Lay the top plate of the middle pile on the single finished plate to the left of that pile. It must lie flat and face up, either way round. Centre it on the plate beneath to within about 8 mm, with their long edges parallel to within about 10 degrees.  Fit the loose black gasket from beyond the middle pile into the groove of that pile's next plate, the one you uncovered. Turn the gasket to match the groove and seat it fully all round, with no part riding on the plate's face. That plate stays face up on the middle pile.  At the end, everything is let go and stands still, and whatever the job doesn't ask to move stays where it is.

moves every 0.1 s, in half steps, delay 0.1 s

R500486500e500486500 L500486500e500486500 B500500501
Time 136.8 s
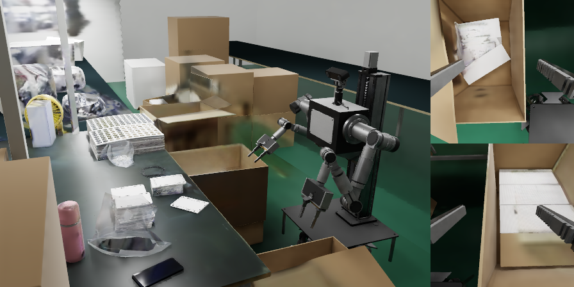C520 R558743839427563475467499594093e671719894 L602739642472595489468502595092e659723654 E500526

R499470504e501472498 L497472501e499472502
R499462504e501466498 L497464501e499464502
R497462501e499466497 L500464500e499464502
R497462501e501466498 L498466499e499464502
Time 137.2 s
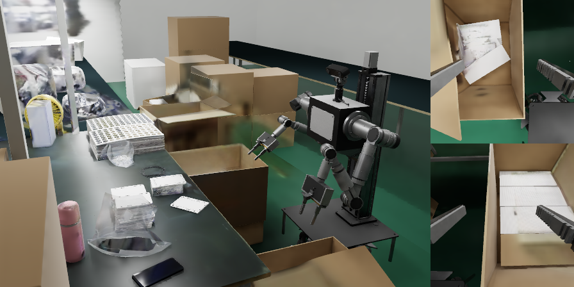C520 R558738839427563475467500594093e671714894 L602734642471595489468502595092e659719654 E500526

R499464504e500464500 L498466499e500464500
R499464504e502464501 L499464502e498464499
R499464502e501464498 L499464502e499464502
R499462502e501466498 L498466499e499464502
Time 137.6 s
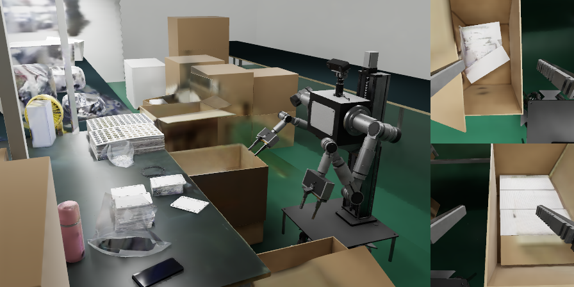C520 R558729839427563475467500594093e671706894 L602726642471595489469502595092e659711654 E500526

R499462502e500466500 L498466499e499466502
R499464502e500466500 L499464502e499464502
R499464504e501464498 L499464502e499464502
R499464504e501466498 L498464499e499464502
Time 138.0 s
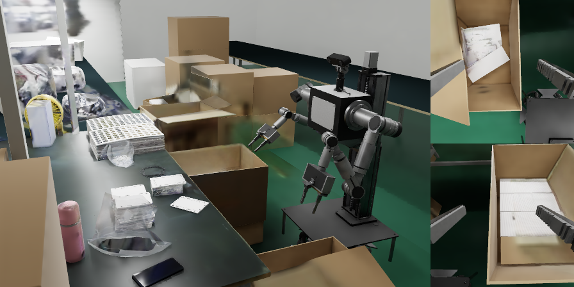C520 R558724839427563475467500594093e671700894 L602720642471595489469502595092e659705654 E500526

R499464502e500466500 L498464499e500464500
R497462501e498466499 L499466502e500464500
R497462501e499464497 L498466499e499464502
R499462502e501464498 L498464499e499464502
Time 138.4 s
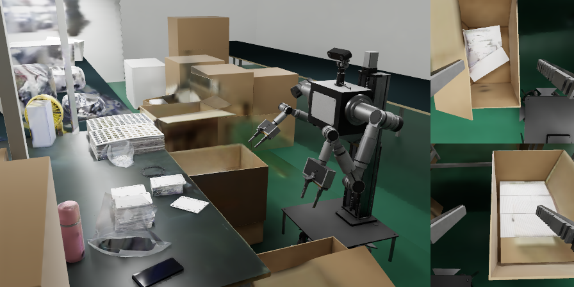C520 R558716839427563475467500594093e671692894 L602712642471595489469502595092e659697654 E500526

R499464504e501464498 L499464502e497464501
R499464504e501466498 L499464502e499464502
R499462502e500464500 L498464499e500464500
R499462502e500464500 L498466499e500464500
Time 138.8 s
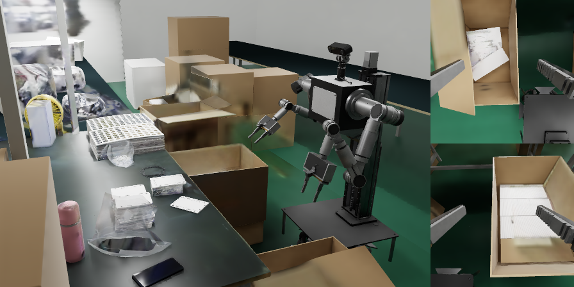C520 R558710839427563475467500594093e671686894 L602706642471595489469502595092e659691654 E500526

R499464502e501466498 L500466500e499464502
R497464503e501466498 L500464500e497464501
R497464503e500466500 L497464501e497464501
R499462502e500464500 L497464501e499464502
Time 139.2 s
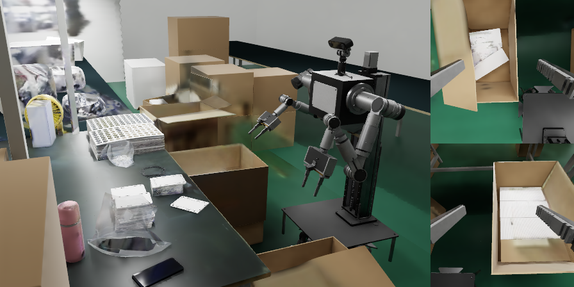C520 R558703839427563475467500594093e671679894 L602699642471595489469502595092e659684654 E500526

R499462502e501464498 L498464499e499464502
R499464504e501466498 L498466499e500464500
R499472504e500474500 L499474502e500474500
R499486502e500488500 L499486502e499486502
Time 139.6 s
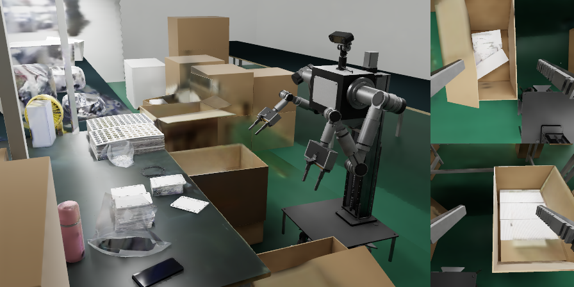C520 R558696839427563475467500594093e671673894 L602692642471595489469502595092e659677654 E500526

R497494501e503492499 Le501494503
R499496502e505492497 Le505496504
Re503496499 Le501498503
Re500500500 Le499500502
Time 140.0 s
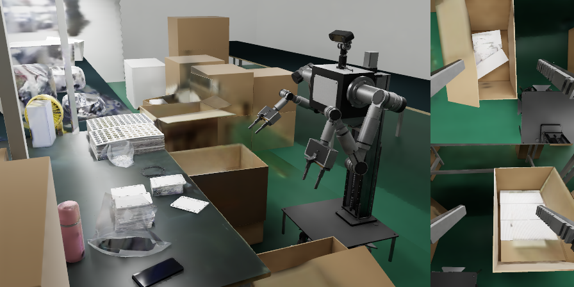C520 R558695839427563475467500594093e670671893 L602691642471595489469502595092e658676654 E500526

R497498503
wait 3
B505500500
B510500500
B515500500
B518500500
B518500500
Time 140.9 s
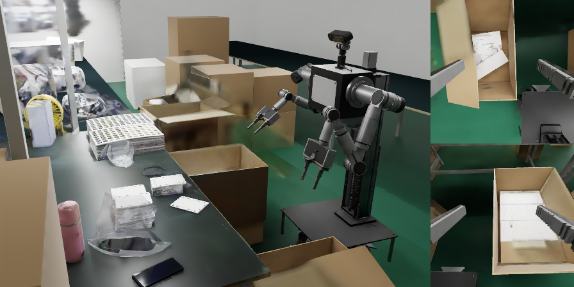C520 R556695838427563475467499594093e669671893 L600691641471595489469502595092e657676654 E500526

B518500500
B518500500
B518500500
B518500500
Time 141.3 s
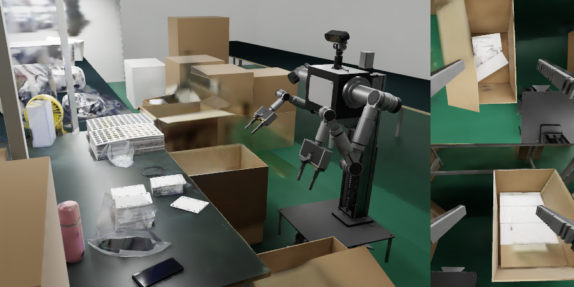C520 R551695837427563475467500594093e664671891 L595691640471595489469502595092e652676652 E500526

B518500500
B518500500
B519500500
B519500500
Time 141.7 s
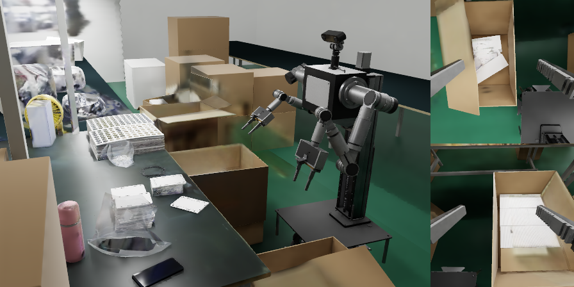C520 R546695835427563475467500594093e659671890 L591691638471595489469502595092e647676650 E500526

B519500500
B518500500
B518500500
B518500500
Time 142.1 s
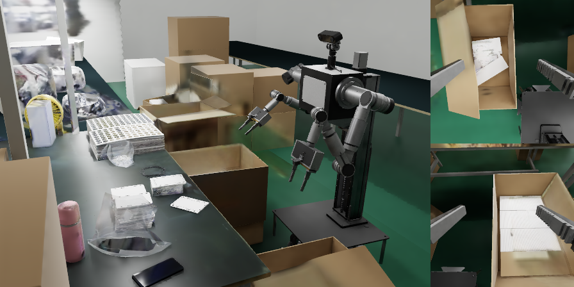C520 R542695834427563475467500594093e655671888 L586691637471595489469502595092e642676649 E500526

B518500500
B518500500
B518500500
B518500500
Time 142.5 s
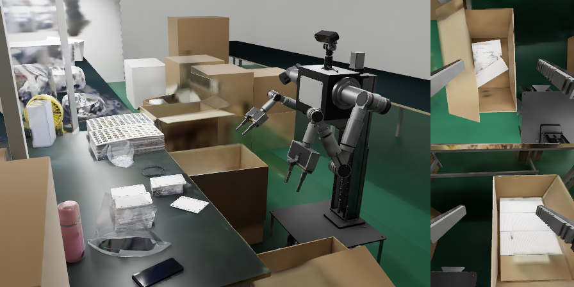C520 R537695832427563475467500594093e650671887 L581691635471595489469502595092e638676647 E500526

B518500500
B518500500
B519500500
B519500500
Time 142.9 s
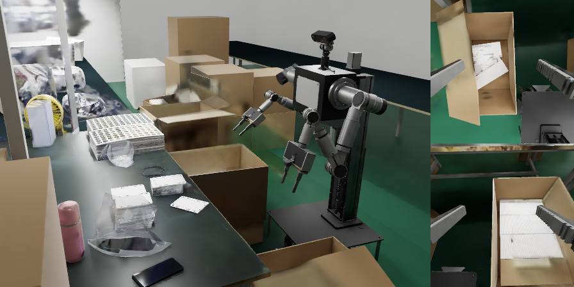C520 R532695831427563475467499594093e645671885 L577691634471595489469502595092e633676646 E500526

B519500500
B518500500
B518500500
B518500500
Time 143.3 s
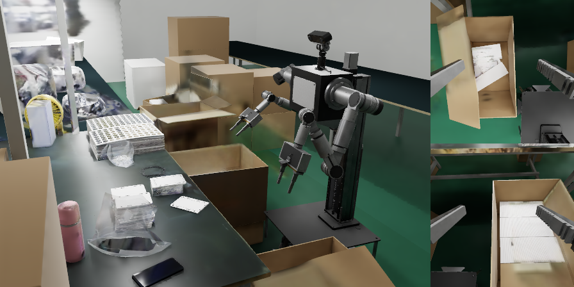C520 R527695829427563475467499594093e640671883 L571691632471595489469502595092e628676644 E500526

B518500500
B518500500
B518501500
B518501500
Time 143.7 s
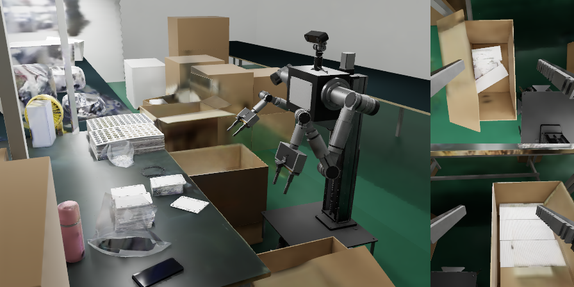C520 R523695827427563475467499594093e636671882 L567691630471595489469502595092e624676643 E500526

B518500500
B518500500
B518500500
B519500500
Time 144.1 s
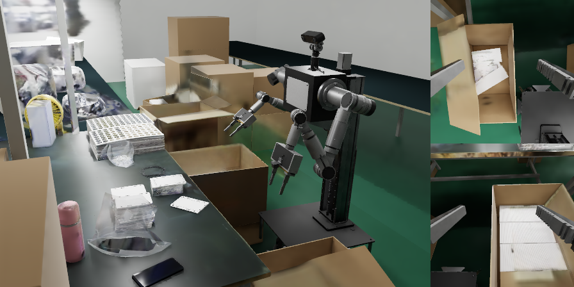C520 R518695826427563475467499594093e631671880 L562691629471595489469502595092e619676641 E500526

B519500500
B519500500
B518501500
B518501500
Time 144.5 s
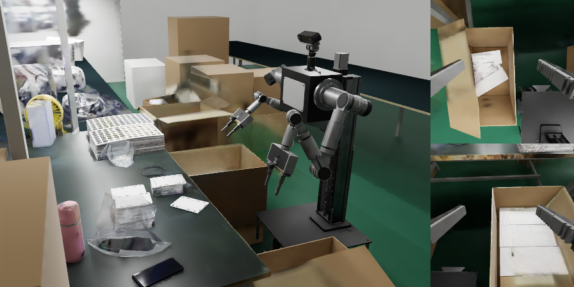C520 R513695824427563475467499594093e626671879 L558691627471595489469502595092e614676639 E500526

B518501500
B518500500
B518500500
B518500500
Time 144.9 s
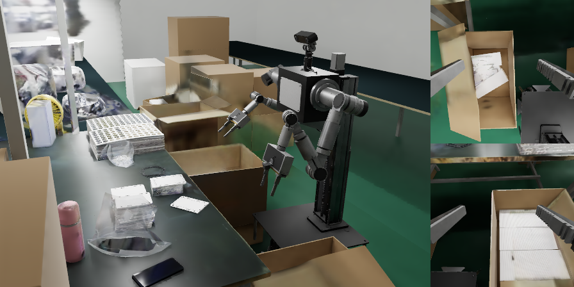C520 R509695823427563475467499594093e622671877 L553691626471595489469502595092e610676638 E500526

B518500500
B518500500
B518501500
B518501500
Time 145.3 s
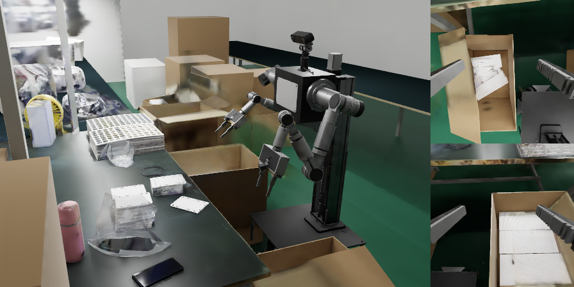C520 R504695821427563475467499594093e617671876 L548691624471595489469502595092e605676636 E500526

B518500500
B519500500
B519500500
B519501500
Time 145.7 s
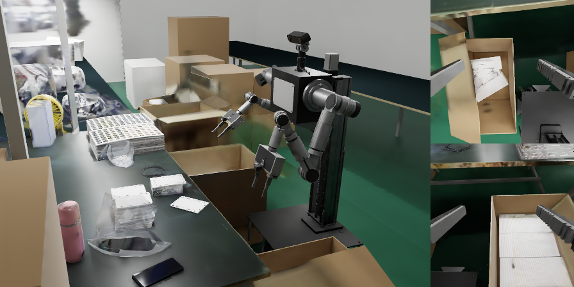C520 R499695820427563475467499594093e612671874 L544691623471595489469502595092e600676635 E500526

B518501500
B518500500
B518500500
B518500500
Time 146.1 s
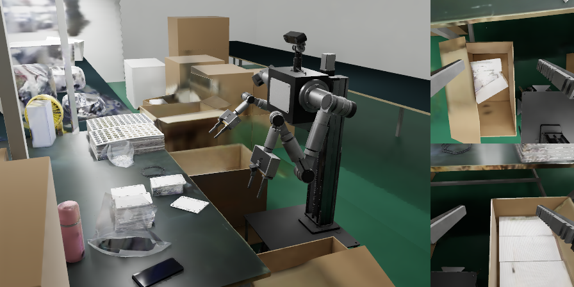C520 R495695818427563475467499594093e608671872 L539691621471595489469502595092e596676633 E500526

B518501500
B518501500
B518501500
B518500500
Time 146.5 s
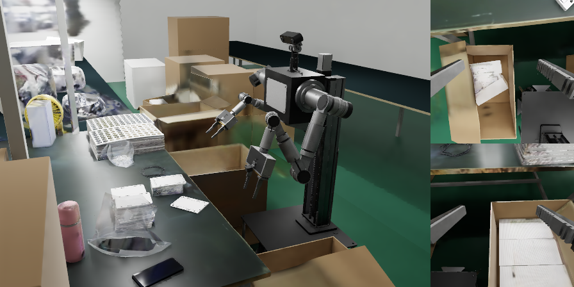C520 R490695816427563475467499594093e603671871 L534691619471595489469502595092e591676632 E500526

B519500500
B519500500
B519501500
B518501500
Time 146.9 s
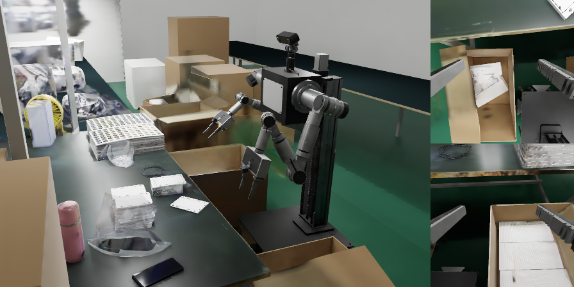C520 R485695815427563475467499594093e598671869 L529691618471595489469502595092e586676630 E500526

B518500500
B518500500
B518500500
B518501500
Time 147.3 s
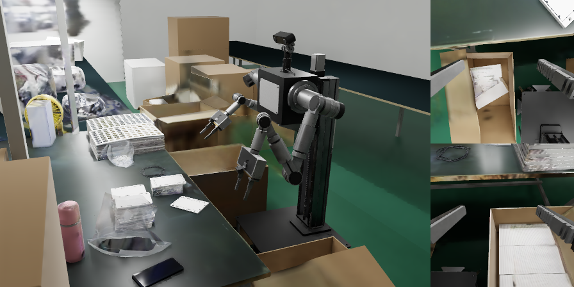C520 R480695813427563475467499594093e593671867 L524691616471595489469502595092e581676628 E500526

B518501500
B518500500
B518500500
B518500500
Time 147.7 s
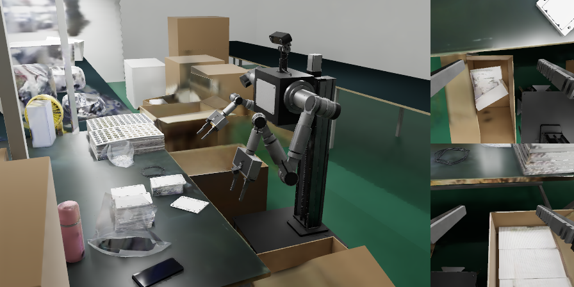C520 R476695812427563475467499594093e589671866 L520691615471595489469502595092e577676627 E500526

B519501500
B519501500
B519501500
B518500500
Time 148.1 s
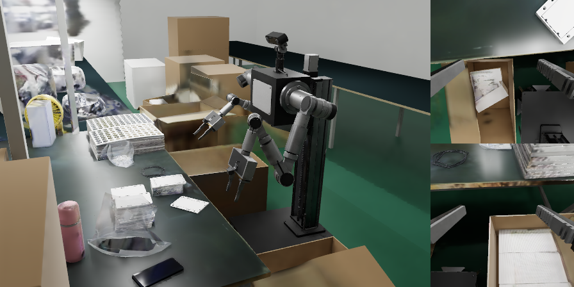C520 R471695810427563475467499594093e584671864 L515691613471595489469502595092e572676625 E500526

B518500500
B518500500
B518501500
B518501500
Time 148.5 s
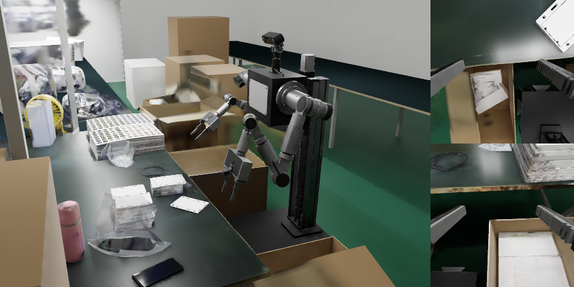C520 R466695808427563475467499594093e579671863 L511691612471595489469502595092e567676624 E500526

B518500500
B518500500
B518500500
B518501500
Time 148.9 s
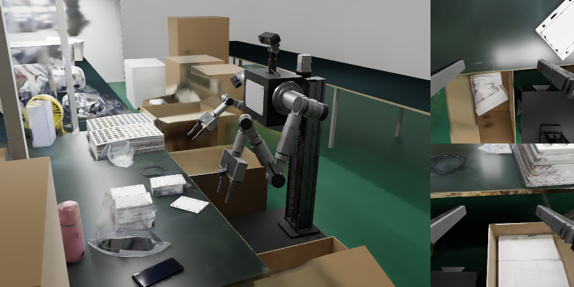C520 R462695807427563475467499594093e575671861 L506691610471595489469502595092e563676622 E500526

B519501500
B519501500
B519500500
B518500500
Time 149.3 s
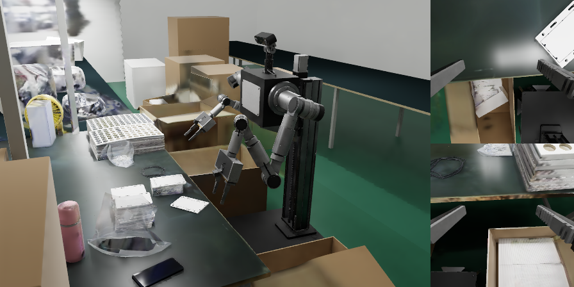C520 R457695805427563475467499594093e570671860 L501691608471595489469502595092e558676620 E500526

B518500500
B518500500
B518500500
B518501500
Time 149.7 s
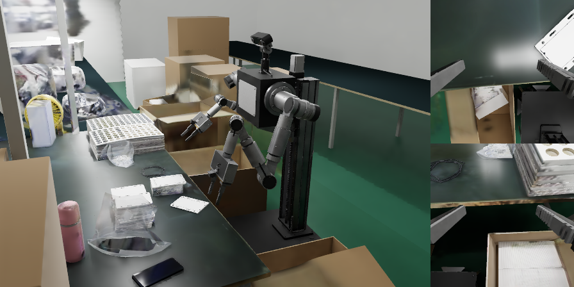C520 R452695804427563475467499594093e565671858 L497691607471595489469502595092e553676619 E500526

B518501500
B518500500
B519500500
B519500500
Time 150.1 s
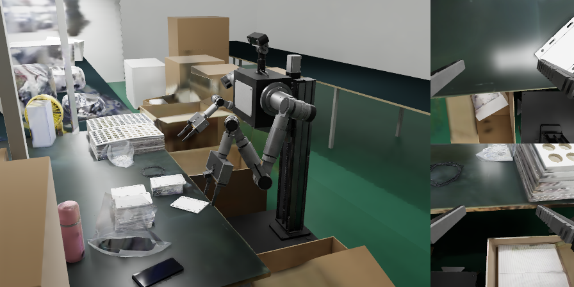C520 R448695802427563475467499594093e561671857 L492691605471595489469502595092e549676617 E500526

B519501500
B518501500
B518500500
B518500500
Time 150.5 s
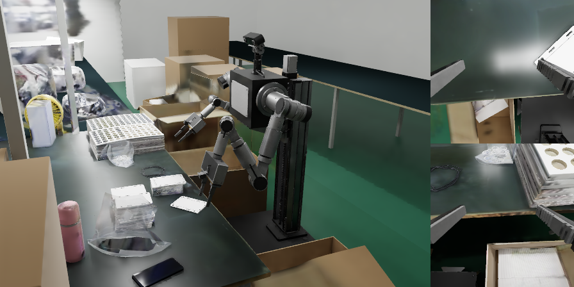C520 R443695801427563475467499594093e556671855 L487691604471595489469502595092e544676616 E500526

B518500500
B518501500
B518501500
B518501500
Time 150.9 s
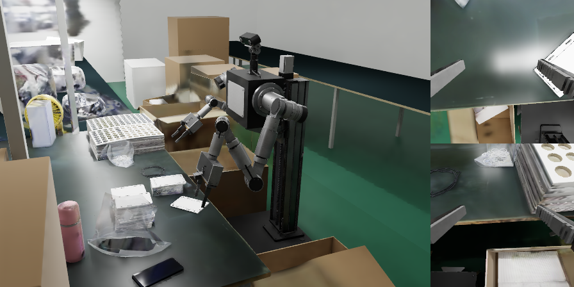C520 R438695799427563475467499594093e551671853 L483691602471595489469502595092e539676614 E500526

B519500500
B519500500
B519500500
B513500500
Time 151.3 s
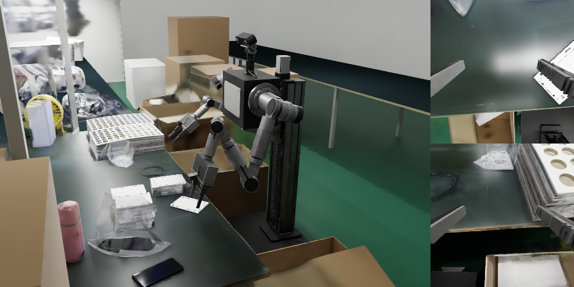C520 R434695797427563475467499594093e547671852 L478691600471595489469502595092e535676613 E500526

B508500500
hold
hold
hold
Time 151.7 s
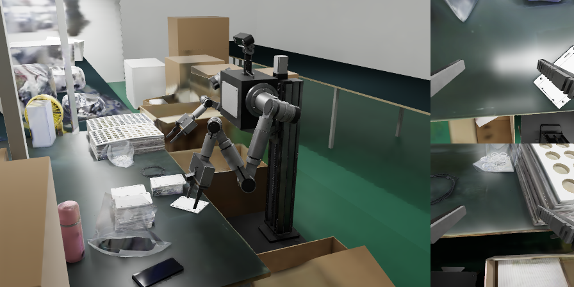C520 R431695797427563475467499594093e544671851 L475691600471595489469502595092e532676612 E500526

hold
R500498500 L495502503497502503460
R498496499 L491506508494504506460
R494492498499500504500 L484514518487510513460
R492488497498500506500 L475520525482514517460
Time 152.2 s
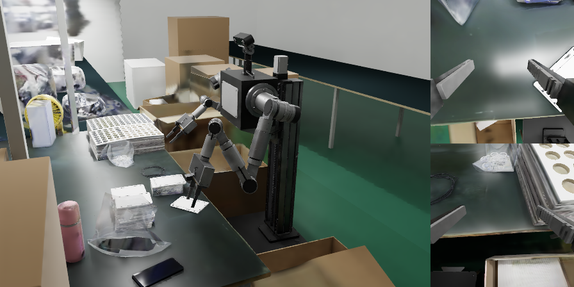C520 R430694796426562474467499594093e544672851 L473693602465593485472505596055e538679613 E500526

R491484497498500506500 L468526538473518523471
R489482496497500508500 L463530547468522527484
R487480496497500508500 L470528553466524525494
R487478496497500508500 L474524559465524524500
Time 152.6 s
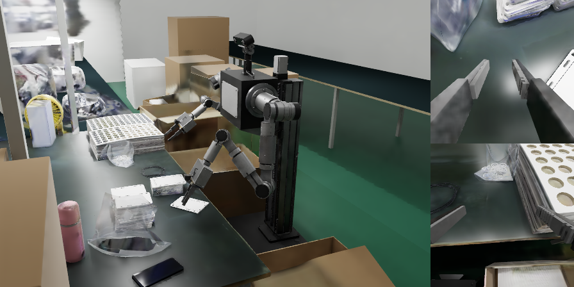C520 R428691796423558474467499594093e544671851 L465698612445579473485523596028e553684614 E500526

R487476496497500509500 L476520566460526525500
R485474495497500509500 L480516573457528522500
R485474495497500509500 L487508584454530518500e556512540
R485472495496500511500e508502488 L491500590453530516500e551512551
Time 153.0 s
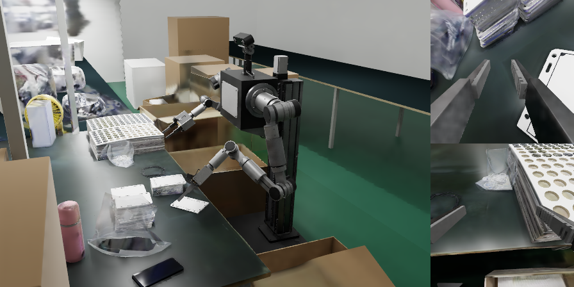C520 R425686795420553472467500594093e544672851 L460701625428560465497548588027e565687617 E500526

R485472495496500511500e509502486 L502492596452530511500
R487470496496500511500 L508486597451530509500
R489472496497500509500 L512478597451526507500e542506569
R489472496497500509500 L519474595452524505500e564504593
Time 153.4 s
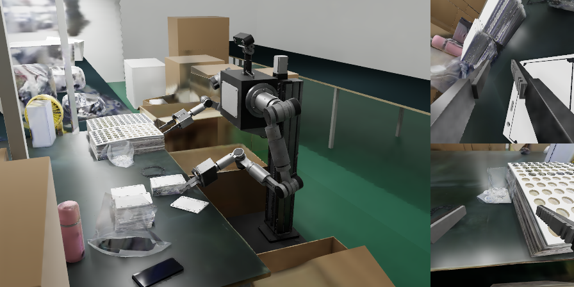C520 R422680794415544471467499595093e545672849 L460699645416539464509577563027e573689626 E500526

R489472496497500509500 L526474593458520501500
R491476497497500509500 L530470588458518499500
R491478497497500508500 L529466583461516497500e563482584
R492478497497500508500 L531468578465514497500e563474582
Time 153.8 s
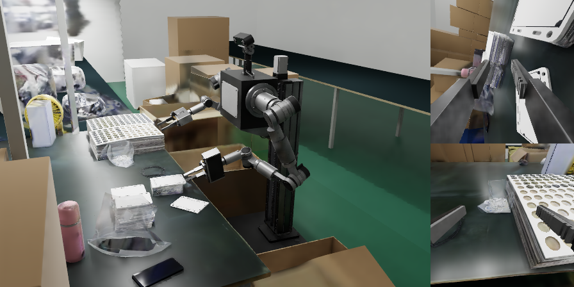C520 R420674793412537470468499595093e545672849 L465692665410526466516594531027e584688644 E500526

R494482498498500506500 L528474562473512497500
R496486499499500504500 L522480547478508497500
R496490499e506502487 L515486532484506497500e534478543
R498492499499500502500e506502487 L508492520492504499500e533478534
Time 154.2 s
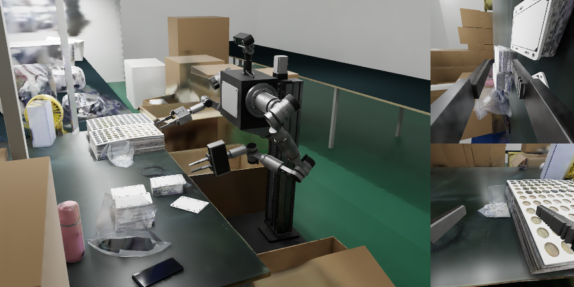C520 R419671793411534470468499595093e545672849 L471687678407522469520598510027e593685656 E500526

R500496500 L506496508
hold
hold
hold
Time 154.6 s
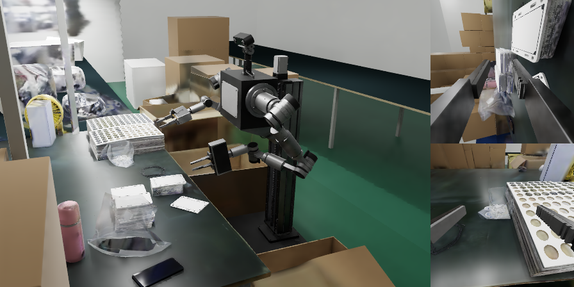C520 R418670793411533470468499595093e546673847 L472687679407521470520598507027e597682660 E500526

L496510505499500502500
L493520508498500506500
L486538516494498513500e487502508
L482554523492498516500e477504513
L480558527492500516500
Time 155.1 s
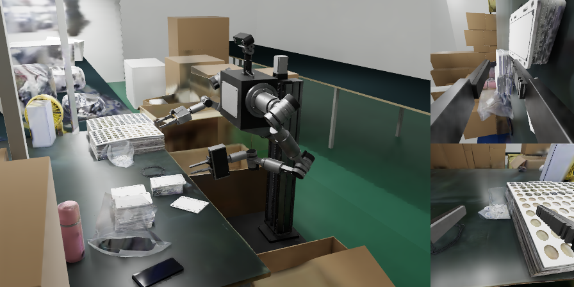C520 R418670793411533470468499595093e546673847 L469695684406512469512599504027e592684660 E500526

L479558525492500518500
L474540515493500515500
L469522504497500509500e470498522
L472508497e488494523
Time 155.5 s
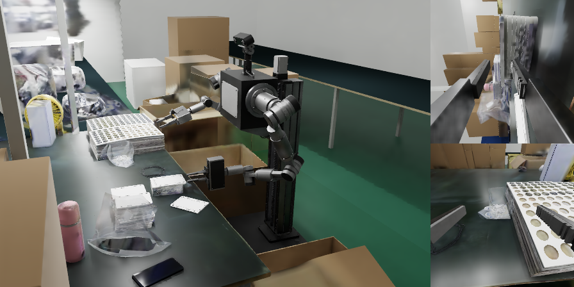C520 R418670793411533470468499595093e546673847 L465705687405502468502600500027e583686661 E500526

L477500492
L481498494
L483498494
L491498497
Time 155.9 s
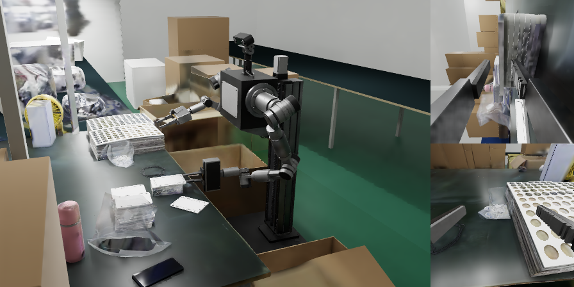C520 R418670793411533470468499595093e546673847 L460705686405500468500600500027e581686663 E500526

hold
hold
hold
L500498500500500500473
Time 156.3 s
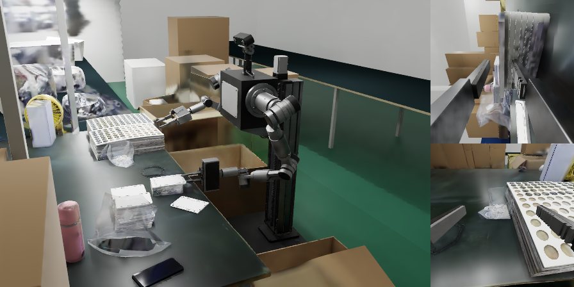C520 R418670793411533470468499595093e546673847 L459705685405500468500600500027e581686663 E500526

L500498500500500500473
L500500500500500500484
hold
hold
